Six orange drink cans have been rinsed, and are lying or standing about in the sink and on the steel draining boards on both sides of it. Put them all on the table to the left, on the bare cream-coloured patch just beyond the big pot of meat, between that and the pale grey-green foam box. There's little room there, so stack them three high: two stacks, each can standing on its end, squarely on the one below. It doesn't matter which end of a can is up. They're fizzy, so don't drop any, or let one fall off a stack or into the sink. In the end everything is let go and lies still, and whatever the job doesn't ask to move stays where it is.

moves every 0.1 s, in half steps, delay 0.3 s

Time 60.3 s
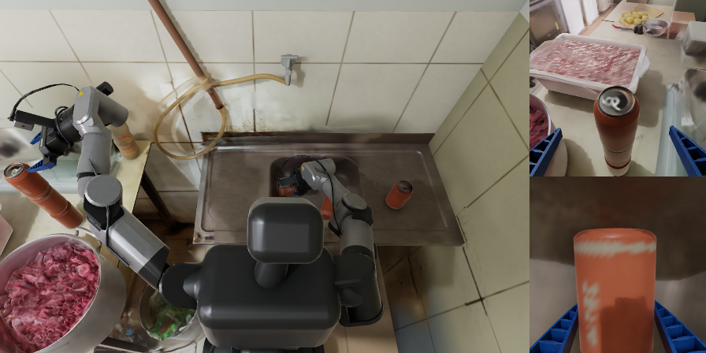C556 R535808441474592528474466590067e570720361 L331679384414543472469500595101e405663342

R500482500
R500466500
R500434500
R500414496
R500402492
R501402488
R501402484
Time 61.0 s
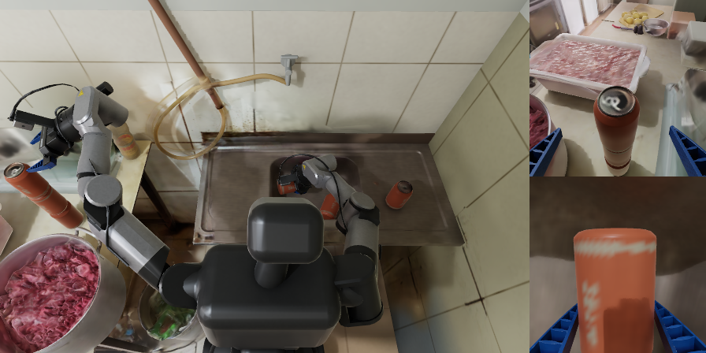C556 R536798439474593527475467591067e577717360 L331679384414543472469500595101e405663342

R501400480
R501400472
R504400468
R501438484
R498474500
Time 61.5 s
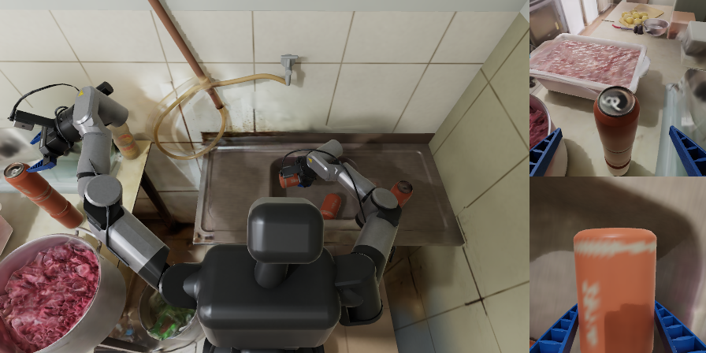C556 R537777434475593527475467591067e589709359 L331679384414543472469500595101e405663342

R498494502
R496496500
R496496502
R498496502
R498496502
R498496502
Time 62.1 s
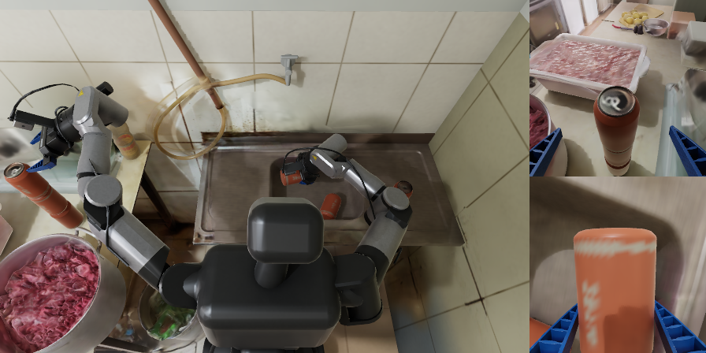C556 R537768430474593527474466590067e593705358 L331679384414543472469500595101e405663342

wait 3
R484502491496500506490e496506500
R444508465485500521490e490522499
R390514430470502542490e482546497
R347504402455504562490e472568491
R328476385444506575490e467584482
R332438383435508587490e463594472
R355398396431510592490e462598460
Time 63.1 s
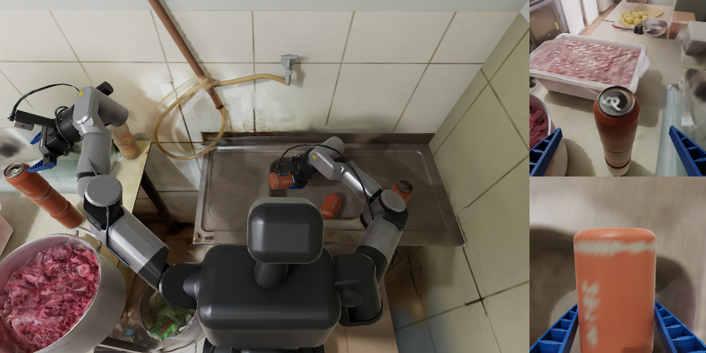C556 R517768418449585511483478596067e590712357 L331679384414543472469500595101e405663342

R396370422431514594490e461598450
R442356453433514593490e461590444
R489362481439514587490e461578442
R522386503450514575490e467564446
R535420512463512556490e474546455
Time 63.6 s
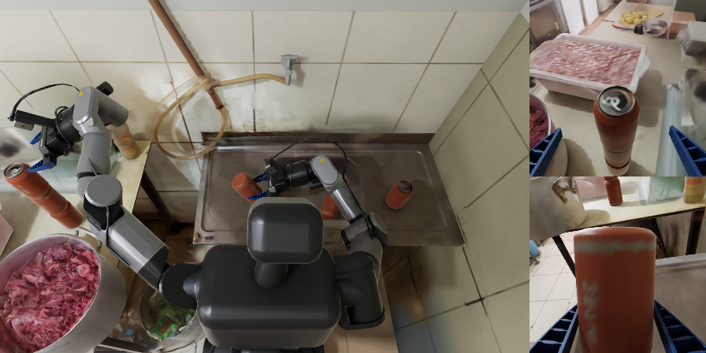C556 R485739395403518485490528595067e581733349 L331679384414543472469500595101e405663342

R530456510478506533490e484528471
R514484503491502516490e491512487
R502496498
hold
R498500496
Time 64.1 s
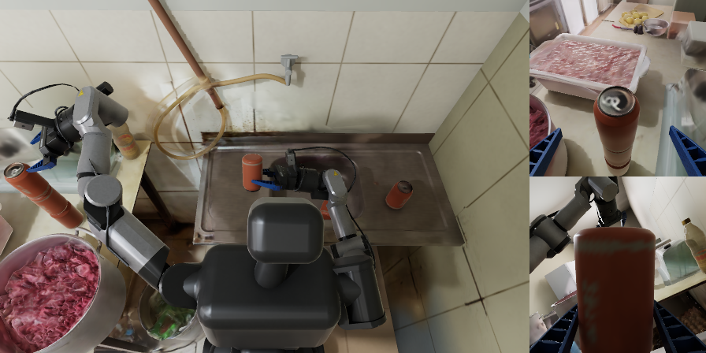C556 R490721397404473494482547586067e575744339 L331679384414543472469500595101e405663343

R498500496
R498500496
hold
L511504515500506496500e502498500
L547520557501520488500e508496506
L602538612499542476500e519494515
L664550651496562466500e529490522
L726554664494578460500e539488526
L784550655490590457500e545486528
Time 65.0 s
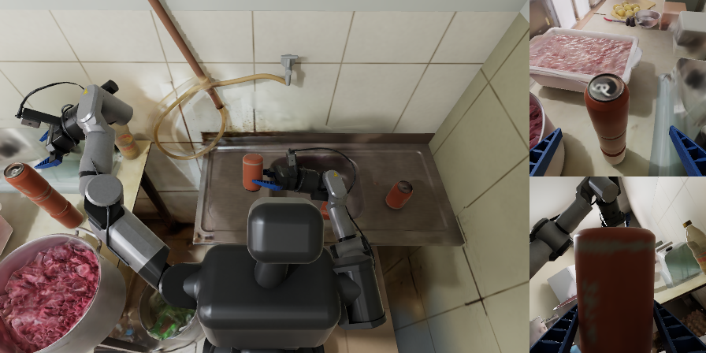C556 R490721397404472494481548586067e575744339 L341684395415550484483502599101e408662344

L830540618486600457500e551486529
L705518557491562475500e531490516
L715512522489564479500e533490516
L791518488479586475500e545488518
L719508486487566483500e537490516
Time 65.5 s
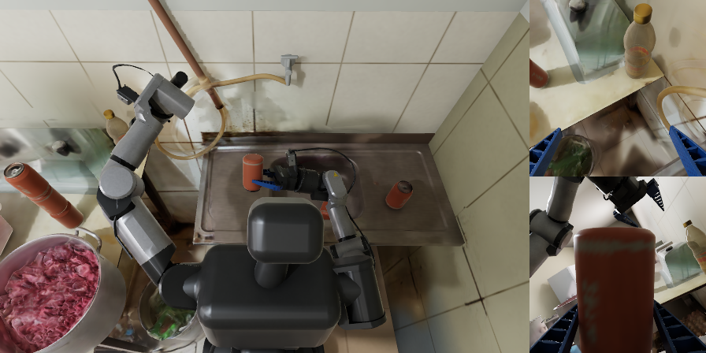C556 R490721397404472494481548586067e575744339 L405694427444576531554505584101e418659350

L687502452487560485500e530492510
L725508408479578485500e537492512
L747504375479590487500e549490515
L681500375482574493500e538492510
L620500396488556495500e528494505
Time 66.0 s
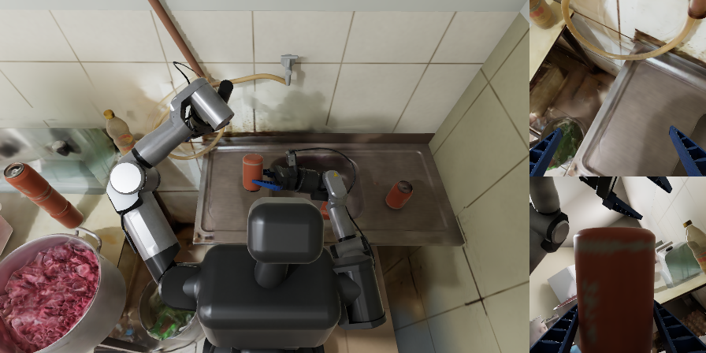C556 R490721397404472494481548586067e575744339 L465698417483590541594503533101e426657354

L566500433494532498500e516496503
L523500473498512500500e506498500
L506500494
hold
hold
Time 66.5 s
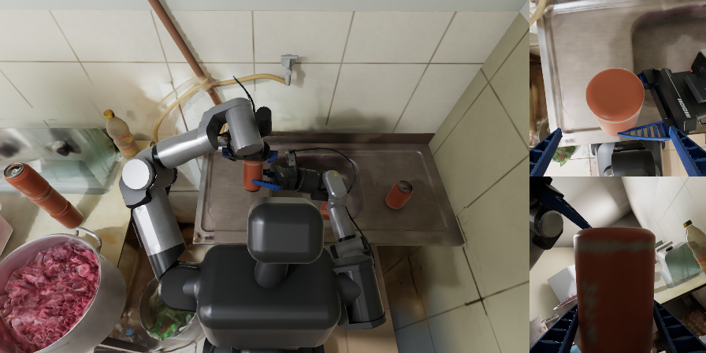C556 R490721397404472494481548586067e575744339 L493698396503593535600500492101e433657356

hold
L499542518e493520510
L498618546498498500500e483558525
L492646544e478570529
L493588516e487542515
L498524502
hold
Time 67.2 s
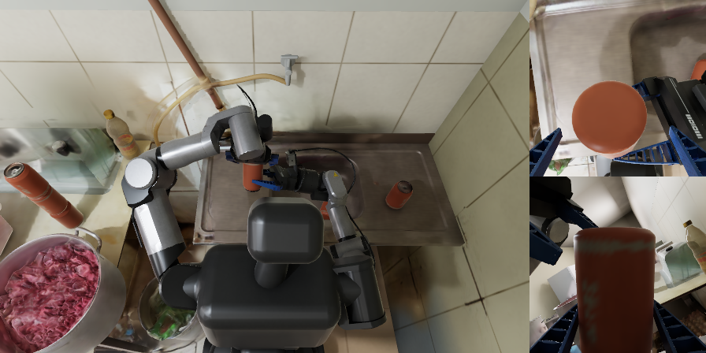C556 R490721397404472494481548586067e575744339 L493716402503594535600500493101e432661358

hold
hold
L500500500500500498460
L500500500500500498460
L498500500500500500463
L500500500500500500483
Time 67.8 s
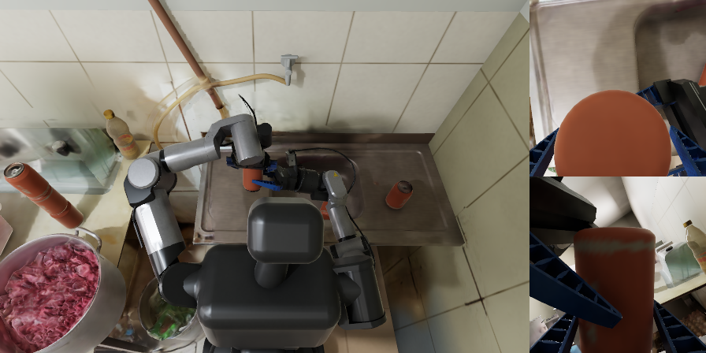C556 R490721397404472494481548586067e575744339 L493718403503594535600500492087e431665360

L500500500500500500483
L500500500500500500483
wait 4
R500500500500500500535
R500500500500500500535
R500502500500500498527
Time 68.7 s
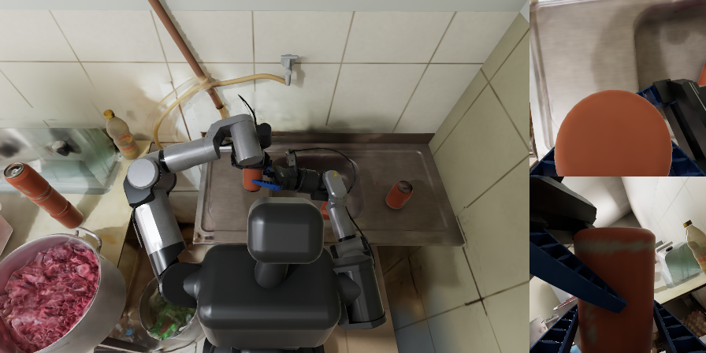C556 R490721397404472494481548586067e575744339 L492718403503594535600500492069e431665360

R500502502500500498508
hold
hold
hold
hold
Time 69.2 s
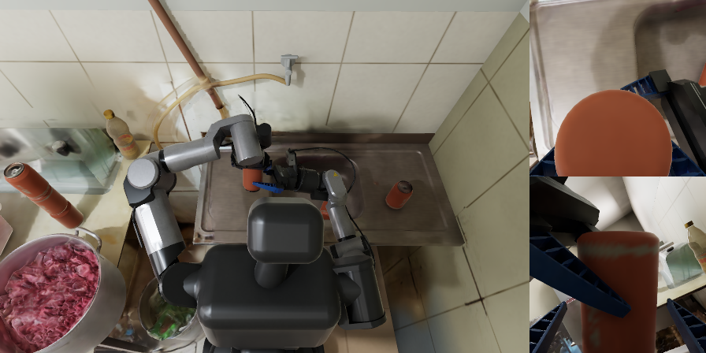C556 R490720397404472494481547586100e575744339 L492719403503594535600500492069e430665359

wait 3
L472474508
L443448515
L427432524
L431432522e464464464
L447426513512494497490e462458458
L460418508524490493490
L470416502528492494490
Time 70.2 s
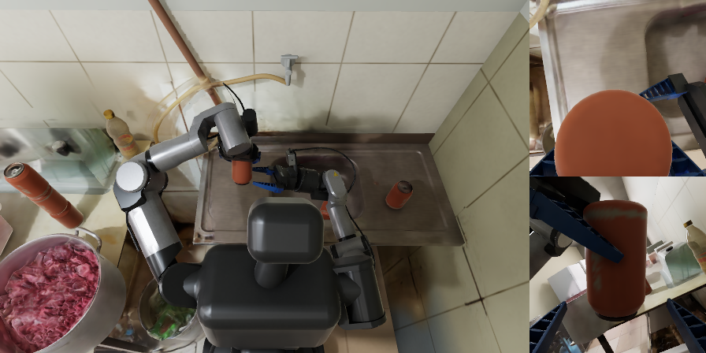C556 R490720397404473494481547586100e575744339 L480708406503594534600500491069e424661355

L468414504528492494490
L482448501516496497490
L492480502506498500490
hold
hold
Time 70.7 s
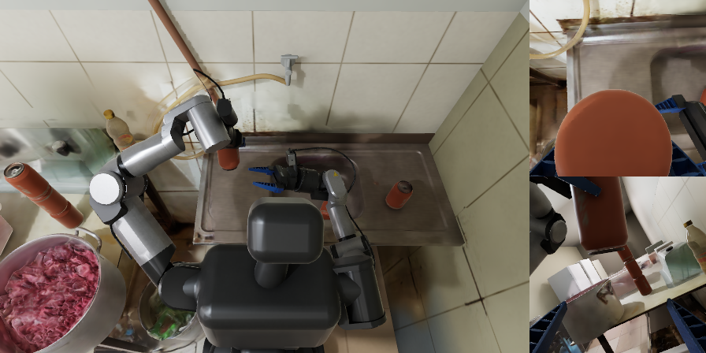C556 R490720397404473494481547586100e575744339 L472689407504586552600496498069e416655347

hold
L490506507500494498490e496504500
L463524524498480496490e488514501
L422554544494460492490e476528501
L379584556492440492490e464542500
L337610555490424493490e456552496
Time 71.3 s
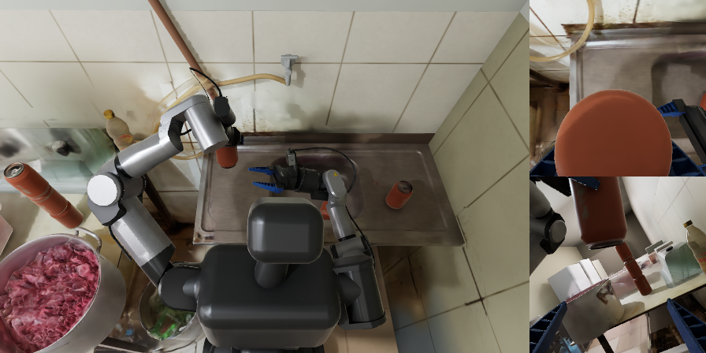C556 R490720397404473494481547586100e575744339 L471690408503585552600496501069e415656346

L303632544490414495490e450558489
L273650518492406502490e445562481
L251658483493404510490e445562471
L241652446493406518490e448556463
L238638410495410524490e450550457
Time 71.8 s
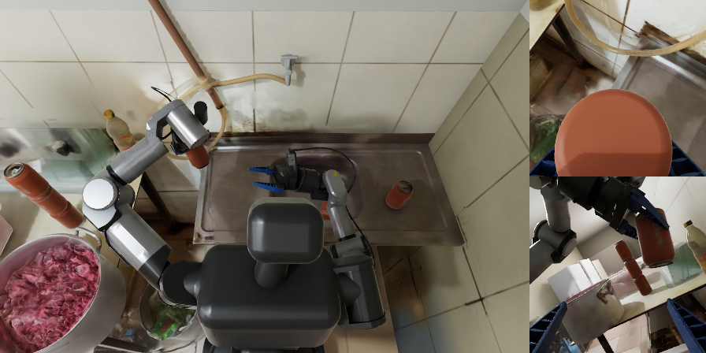C556 R490720397404473494481547586100e575744339 L433714420478588542580491560069e406666344

L252616383496418532490e455544452
L273592364498428536490e461534452
L305564361498442536490e468526454
L341540371496456532490e474518459
L383522398497468526490e484510469
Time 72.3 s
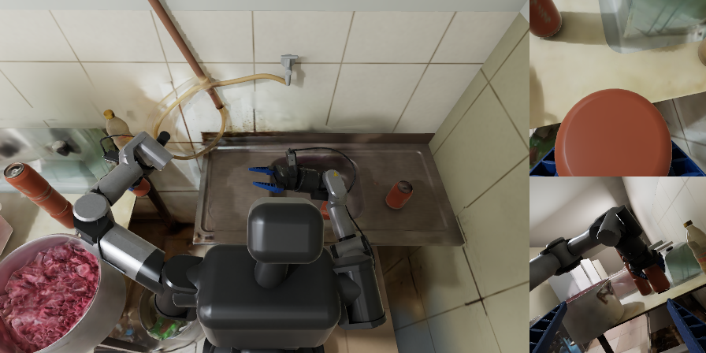C556 R490720397404473494481547586100e575744339 L365750399437578504507500600069e393679335

L431510434497482516490e491504481
L471502472500492506490e495502490
L490498491
L494498496
L494498494
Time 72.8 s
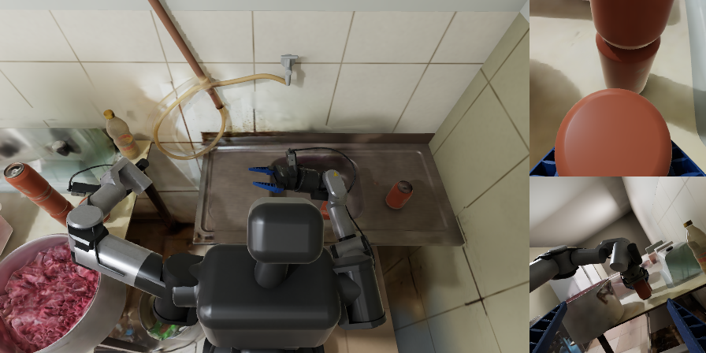C556 R490720397404473494481547586100e575744339 L341756379425565487483500599069e389683328

L494498494
L494498496
L496498496
hold
hold
L500504500
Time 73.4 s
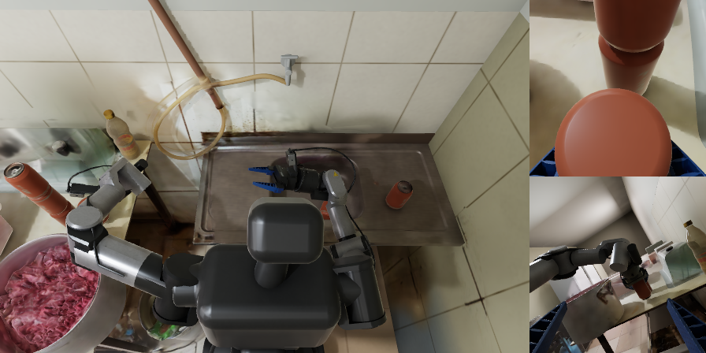C556 R490720397404473494481547586100e575744339 L340756379425565487482500598069e389683328

L500508500
L502510500
L502512502
L502514502
L502514500
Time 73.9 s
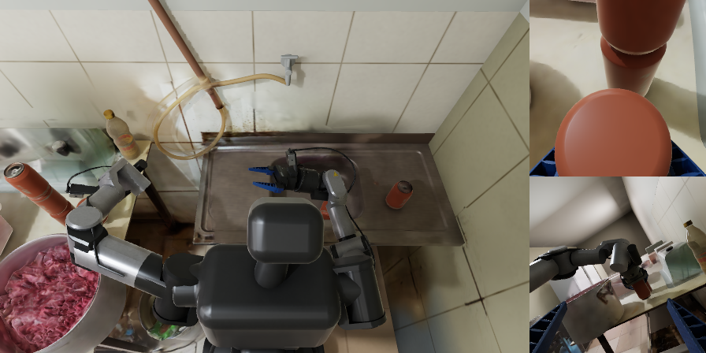C556 R490720397404473494481547586100e575744339 L340756378425565486482499598069e389683328

L502512500
L502510500
L502510502
L500508500
L500508500
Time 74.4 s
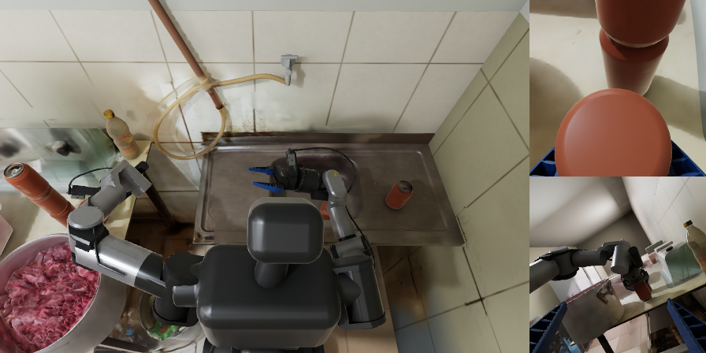C556 R490720397404473494481547586100e575744339 L340758378425565486482500598069e389684328

L502508500
L502508502
L502508502
L500508500
L502508500
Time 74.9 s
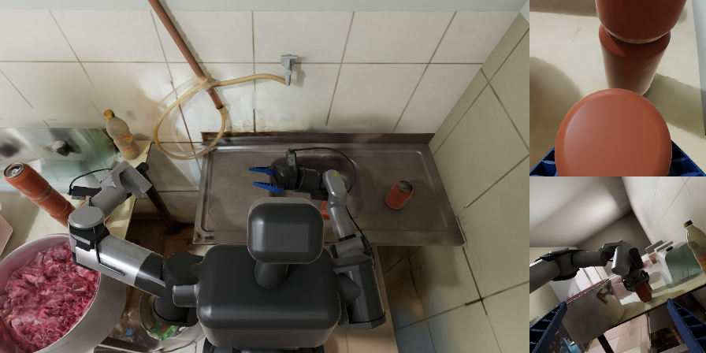C556 R490720397404473494481547586100e575744339 L340759378425565486482499598069e389685328

L502510500
L502510500
L500508500
L502508502
L502508502
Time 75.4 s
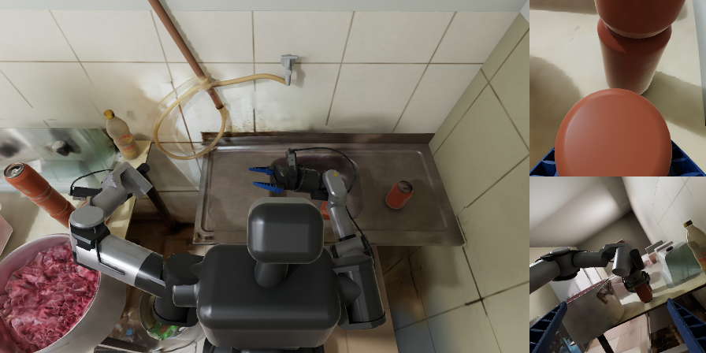C556 R490720397404473494481547586100e575744339 L340761378425565486482499598069e389685329

L502508500
L500508500
L502508500
L502510500
L504512500
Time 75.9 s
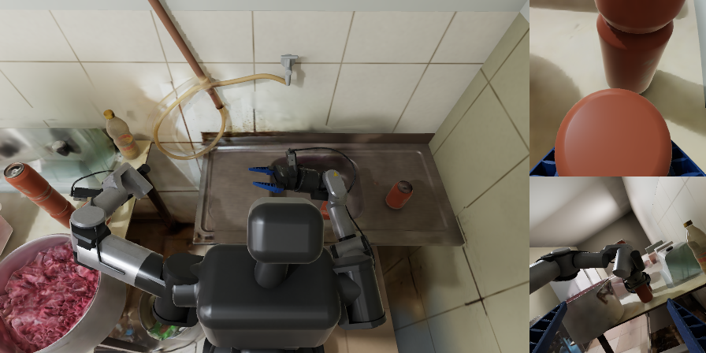C556 R490720397404473494481547586100e575744339 L340762378425565486482499598069e389686329

L504512500
L500500500500500500490
hold
hold
hold
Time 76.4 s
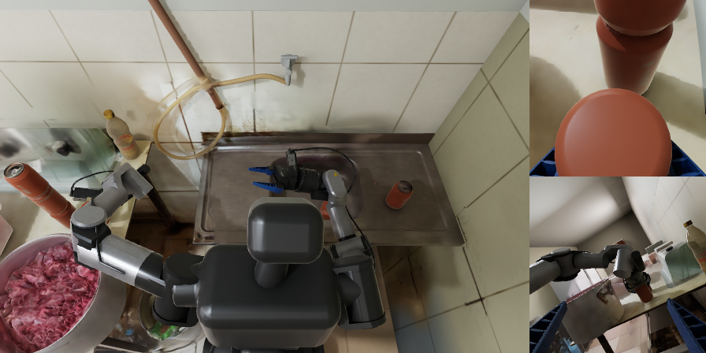C556 R490720397404473494481547586100e575744339 L339762378425564486481499598069e389686329

L502502500500500500534
L502502500500500500534
L502502500500500500525
L502502502500500500506
hold
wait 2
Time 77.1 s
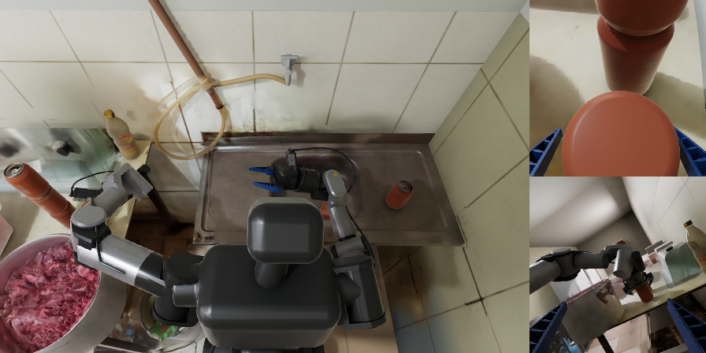C556 R490720397404473494481547586100e575744339 L339762378424564486481499598100e389686329

L526472505
L552444509
L565428518
L565428516
L565430516
L565430516
L539458512
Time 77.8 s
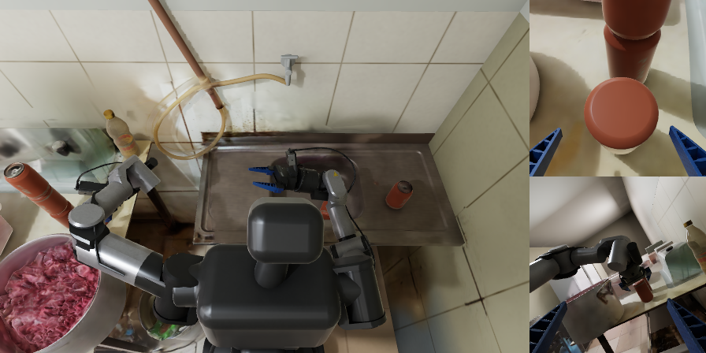C556 R490720397404473494481547586100e575744339 L351750380424564485481500598101e390682330

L516488509
Le502490500
Le502490500
hold
hold
